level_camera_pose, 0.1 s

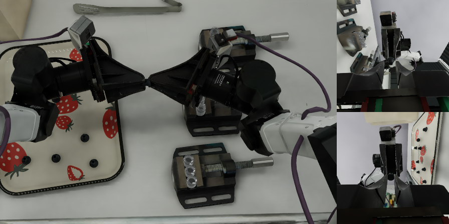R -12 685 337, -90 3 43, 2 100 -4, 17. L -47 686 335, 96 1 27, 1 -100 3, 25. Camera 857, 1 93 37, 100 -2 0
R497671334410503543502600496017 L488671334596501527501400503025

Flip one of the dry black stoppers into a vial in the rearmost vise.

R500671336409510541511599499000 L485672333596510527510401501025
